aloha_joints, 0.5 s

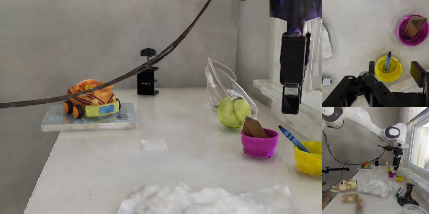R joints 3 19 -7 -91 2 110 42, 659 -35 97, 0 0 -100, 71 71 0, 59. Camera 274 -458 220, 40 89 -23, 91 -41 0
[0.048, 0.328, -0.118, -1.583, 0.028, 1.920, 0.727, 0.67]

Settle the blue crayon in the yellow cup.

[0.049, 0.329, -0.118, -1.620, 0.029, 1.960, 0.727, 0.34]
